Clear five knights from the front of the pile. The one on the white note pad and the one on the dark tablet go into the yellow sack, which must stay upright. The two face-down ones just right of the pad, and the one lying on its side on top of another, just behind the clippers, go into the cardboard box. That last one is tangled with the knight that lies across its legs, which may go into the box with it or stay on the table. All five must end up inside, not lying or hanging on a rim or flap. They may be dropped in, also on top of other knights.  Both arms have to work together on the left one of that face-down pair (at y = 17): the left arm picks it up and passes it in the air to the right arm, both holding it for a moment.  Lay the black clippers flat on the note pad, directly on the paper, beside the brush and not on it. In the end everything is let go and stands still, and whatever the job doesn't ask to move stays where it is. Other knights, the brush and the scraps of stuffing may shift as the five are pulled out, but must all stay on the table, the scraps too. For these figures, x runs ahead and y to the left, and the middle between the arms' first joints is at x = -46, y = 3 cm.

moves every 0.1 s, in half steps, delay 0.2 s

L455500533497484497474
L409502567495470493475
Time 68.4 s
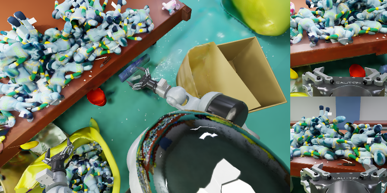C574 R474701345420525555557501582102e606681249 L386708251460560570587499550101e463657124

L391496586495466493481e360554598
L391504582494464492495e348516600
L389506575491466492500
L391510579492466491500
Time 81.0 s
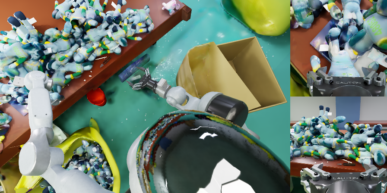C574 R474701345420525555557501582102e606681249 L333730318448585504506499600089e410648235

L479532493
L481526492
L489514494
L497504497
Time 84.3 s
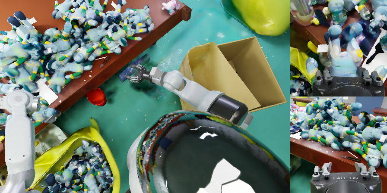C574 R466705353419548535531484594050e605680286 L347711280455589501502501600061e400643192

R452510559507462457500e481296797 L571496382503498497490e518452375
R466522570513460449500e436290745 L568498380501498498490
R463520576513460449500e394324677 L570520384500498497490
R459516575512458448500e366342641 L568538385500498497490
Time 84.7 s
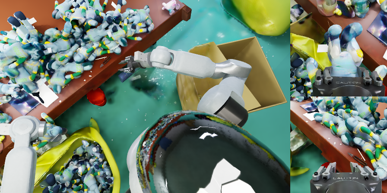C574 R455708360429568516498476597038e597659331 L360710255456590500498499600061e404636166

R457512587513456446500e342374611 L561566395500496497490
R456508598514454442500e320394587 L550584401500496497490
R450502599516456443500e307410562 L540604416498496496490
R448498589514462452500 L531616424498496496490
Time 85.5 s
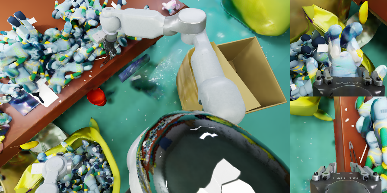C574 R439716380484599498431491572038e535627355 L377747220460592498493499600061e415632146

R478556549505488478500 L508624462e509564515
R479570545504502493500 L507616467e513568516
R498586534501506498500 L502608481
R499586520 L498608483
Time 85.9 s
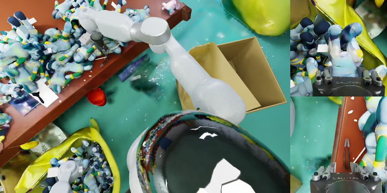C574 R432726388500600500421500561038e507630343 L381773214462592497492500600061e415642149

R504552511 L499566486
R508520509e470516467 L497522487
R509500515 L491498498
L494498501
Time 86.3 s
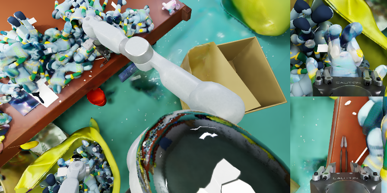C574 R431737390500600500422500562038e495637332 L382787211462592496491500600061e417651153

R498502496 L494498501
R500502497 L494498501
R500500500 L496498502
hold
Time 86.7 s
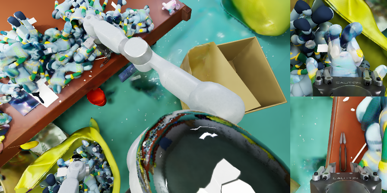C574 R432737390500600500422500563038e494637331 L381787211462592497491500600061e417651153

hold
hold
hold
hold
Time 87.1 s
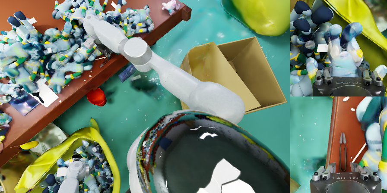C574 R431737390500600500422500563038e494638331 L381786212461592497491500600061e417651153

hold
R501506498 L498500499500498500534
R501512498503500503500 L500500500500498500534
R501514498 L501500498500500500529
R501514498505498504500e561494555 L503502500500500500511
R498510496505496504500
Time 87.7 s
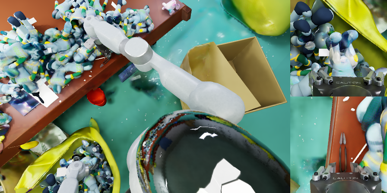C574 R432738390499600501423499563038e496638333 L380786212461592497490500600088e417651153

R492506491
R497504497
R502506504
R502508504
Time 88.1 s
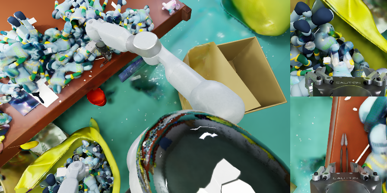C574 R431740389497600503422496562038e503637339 L380786212461592497490500600094e417651153

R500510503
R500500500 L500500500
R500500500
hold
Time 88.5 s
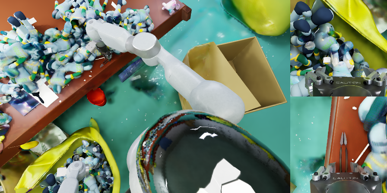C574 R431741390497600503422496562038e503638339 L380786212461592497490500600094e417651153

hold
hold
hold
hold
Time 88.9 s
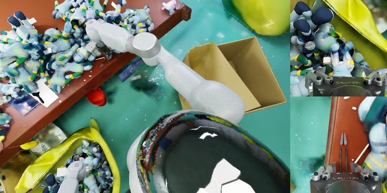C574 R431741390497600503422496562037e503638339 L380786212461592497490500600094e417651153

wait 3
R500500500500500500472 L500500500500500500460
R500500500500500500472 L500500500500500500460
R499500502500500500480 L500500500500500500460
R499498502500500500491 L500500500500500500479
R500498500500500500491 L500500500500500500490
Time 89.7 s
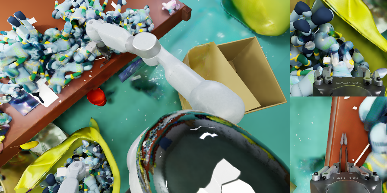C574 R431741390498600503422496562020e503638339 L380786212461592497490500600054e417651153

R500498500500500500491
hold
hold
hold
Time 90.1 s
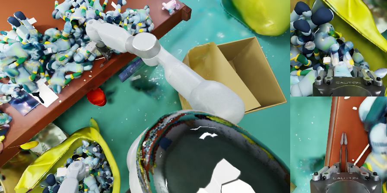C574 R431741390498600503422496562020e503637339 L380786212461592497490500600045e417648151

R500480500 L496442520502522510500
R498462499 L493382541505546519500
R494442498500498503490 L497356557508554522500
R491436492502494504490 L505364566508556522500
R486422486504490508490 L509372574508556522500
R482412480504488511490 L506376578508554522500
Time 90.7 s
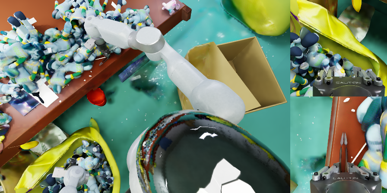C574 R432732390497600504422495562020e509632344 L378761221449584516527498596045e417636144

R478406477505486512490 L507384586508554522500
R473406476507484514490 L506388590508554522500
R461416465506484515490 L506394600508554522500
R453426459506484515490 L503400603507554524500
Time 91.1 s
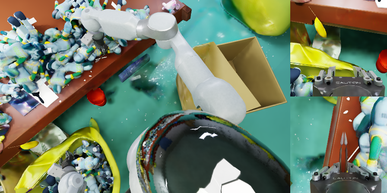C574 R428715386489599507417487555020e518623351 L379737238447574541563501578045e419624139

R439450448507484514490 L504408612507554524500
R430466443507486514490 L503414616507552524500
R426484439505486512490 L505420626509552523500
R425492441504486511490 L506428632508554522500
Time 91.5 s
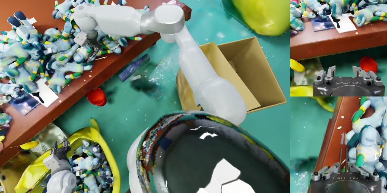C574 R418704378479597510414477546020e520619352 L380718261457564564587511548045e419622139

R425498446505488509490 L505432633507554524500e481560533
R428504452505488509490 L500432635508552525500e476572545
R432506457504490511490 L499436634509550523500
R435506462504490511490 L498436635507550524500
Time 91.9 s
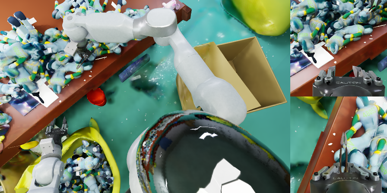C574 R402703366471595511412469537020e513619348 L384705289477554581596525510045e415631146

R435508465504490508490 L492450633507548524500
R433508465504490508490 L486464634508548522500
R433508468504492508490 L479494614503526513500
R436510468504492508490 L471510598
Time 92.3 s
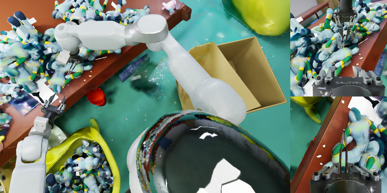C574 R389705359464592512412462529020e505622344 L386694317502548588588541476045e408643164

R461506481503494505490 L479526589e493546590
R488502495 L476530589e498544594
R501500506 L479520550
L487508513
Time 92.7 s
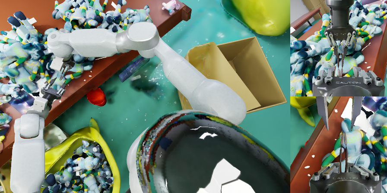C574 R381706354460591512413458525020e499623339 L381697337503548588587543474045e404650181

L493500496
hold
hold
hold
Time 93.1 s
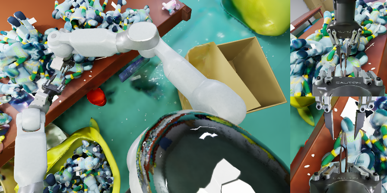C574 R381706355460591512413458525020e499623339 L380698339502548588587543475045e404653187

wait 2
L500512518
L501524537
L503534544
L497534542
L495528535
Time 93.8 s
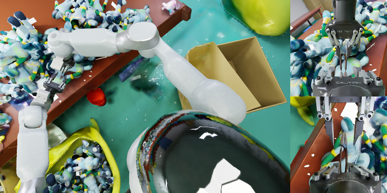C574 R381706355460591512413458525020e499623339 L380701343503548588587543474045e404654191

L496520530
L494512516
L498504506
hold
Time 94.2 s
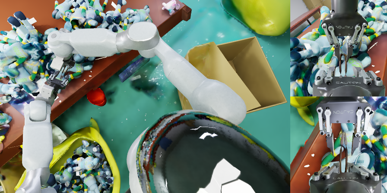C574 R381706355460591512413458525020e499623339 L380706350503548588587543474045e405656198

hold
L499502502500500500464
L499502502500500500464
L500500500500500500474
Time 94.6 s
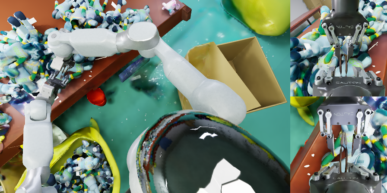C574 R381706355460591512413458525020e499623339 L380706350502548588587543474035e405656199

L502500501500500500491
L500500500500500500492
L500500500500500500492
hold
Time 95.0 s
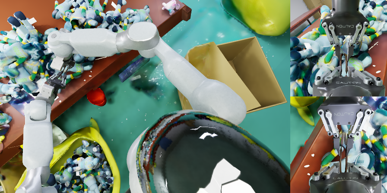C574 R381706355460591512413458525020e499623339 L380706350502548588587543474018e405656199

hold
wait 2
R500500500500500500540
R500498500500500500540
R513474497500500500540
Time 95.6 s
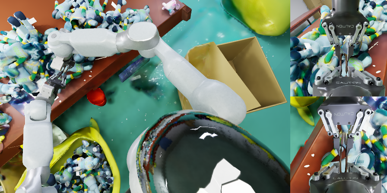C574 R381706355460591512413458525026e500623340 L380706350502548588587543474017e405656199

R524448496500500500540
R549444525501508508540 L496490476
R570454550501516514531 L491478451
R596480576502522517516 L466492444503476490490
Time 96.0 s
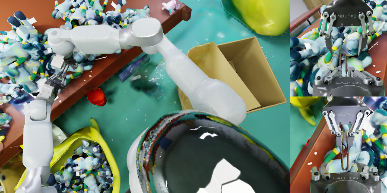C574 R386699356458590513414456527085e508621345 L380705349503548588586543474016e405657196

R597488580502522520505 L451510452505456481490
R583516581502522520500e614544534 L452528458505454475490
R562532582502522520500e590556517 L441522462506452477490
R518556551500512510500 L432522463505450478490
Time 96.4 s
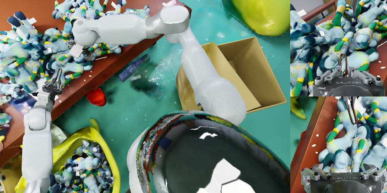C574 R403696373451584522425446538101e527622354 L371706340488547588593535494016e407658188

R485564534 L440528463505450478490
R477538512 L440524466508450478490e534550502
R495516509 L440528463506452477490
R499500507 L441532467506450477490
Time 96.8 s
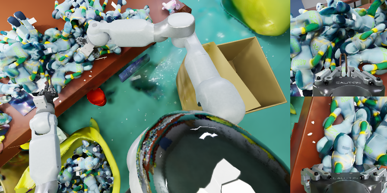C574 R405707383447581526431442543101e534630355 L356711331461547579592518535016e413667186

L439536473506448477490
L451550483505462481490
L453554488503472487490
L456562490501484493490
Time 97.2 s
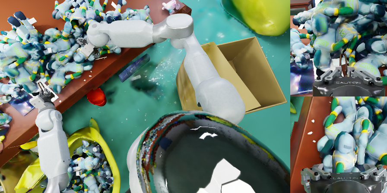C574 R406707384448581526431442543101e533631355 L345718326445551566577502563016e419675192

L465564502500494497490e497498529
L468566507e495494532
L474568512
L488546505
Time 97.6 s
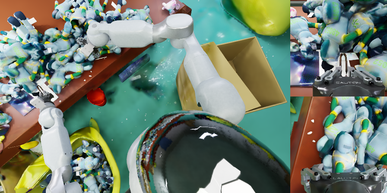C574 R405707384448581526431442543101e533631355 L337729326441552562572500569016e420677199

L493520496
hold
hold
L500506500
